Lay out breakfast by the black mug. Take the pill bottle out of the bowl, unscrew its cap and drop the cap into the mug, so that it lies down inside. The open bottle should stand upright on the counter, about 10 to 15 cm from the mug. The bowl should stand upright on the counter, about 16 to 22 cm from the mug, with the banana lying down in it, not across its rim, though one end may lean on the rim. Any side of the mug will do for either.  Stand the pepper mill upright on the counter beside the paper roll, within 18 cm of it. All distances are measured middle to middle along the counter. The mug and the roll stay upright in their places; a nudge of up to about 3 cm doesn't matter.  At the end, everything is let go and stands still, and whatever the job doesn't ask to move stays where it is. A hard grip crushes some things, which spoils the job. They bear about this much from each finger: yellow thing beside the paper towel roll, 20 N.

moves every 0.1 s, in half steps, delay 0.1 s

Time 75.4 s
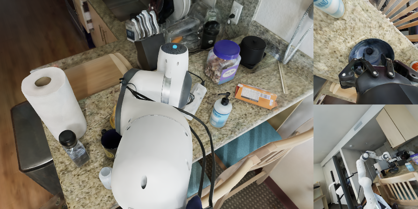C552 R512680366500600498452498412062e496579253

R508548514
R508540514
R506534515
R505530513
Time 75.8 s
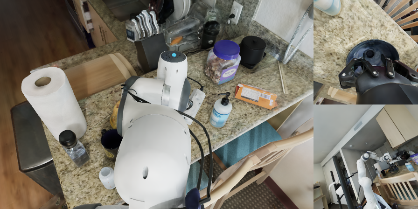C552 R512686366500600498452498412062e497580255

R505526513
R505526513
R505528513
R505528513
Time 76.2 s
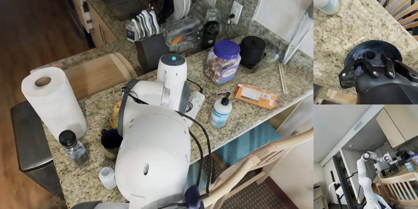C552 R512689366500600498452498412062e497580256

R505524513
R505518513
R505512513
R505510513
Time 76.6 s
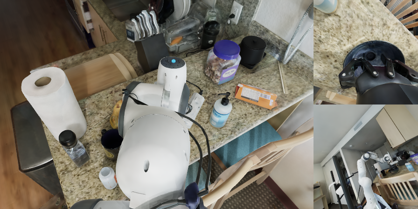C552 R512691366501600498452498412062e497581257

R504508511
R503506510
R500502509
R499498507
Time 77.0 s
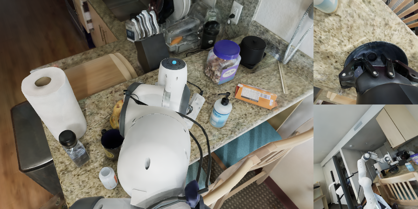C552 R513692367501600499452499412062e497581257

R498496505
R498496505
R497498504
hold
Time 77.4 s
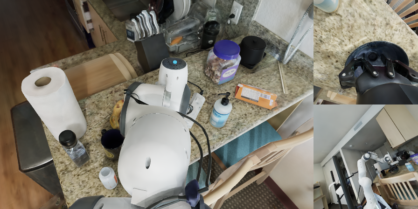C552 R513692367500600499452499412062e497581258

hold
hold
hold
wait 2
R501498497500500500460
